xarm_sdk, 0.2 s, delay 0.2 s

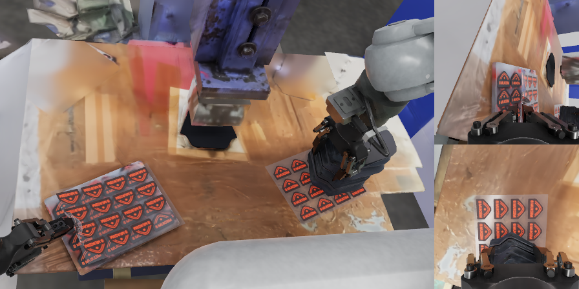R 367 -243 61, 5 -13 -99, 94 35 0, 61. L 285 205 40, 52 -72 -46, 19 -43 88, 9. Camera -6 192 714, 52 -29 -81, -16 -96 24
right.set_servo_cartesian([366.9, -243.3, 61.2, -179.8, 8.1, 110.8])
right.set_gripper_position(580)
left.set_servo_cartesian([285.2, 205.0, 39.7, 117.6, -4.7, 33.1])
left.set_gripper_position(81)

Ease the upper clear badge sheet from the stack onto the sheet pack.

right.set_servo_cartesian([367.1, -243.5, 61.2, -179.8, 8.1, 110.8])
right.set_gripper_position(569)
left.set_servo_cartesian([283.9, 210.5, 29.3, 117.9, -4.8, 33.2])
left.set_gripper_position(0)
